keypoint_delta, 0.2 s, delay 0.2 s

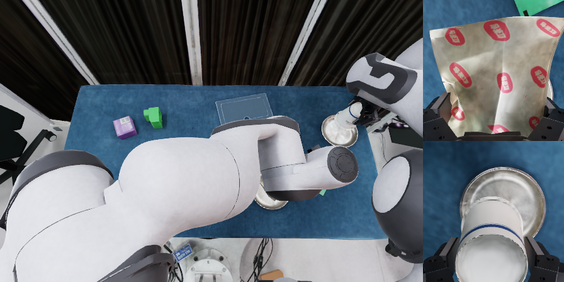R 490 723 390, -1 100 4, 1 4 -100, 60. L 232 757 171, -5 99 14, 49 15 -86, 74. Camera 861, 0 93 37, 100 0 0

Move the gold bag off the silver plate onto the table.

R501492497502504489502496489 L489494494494499493496501495
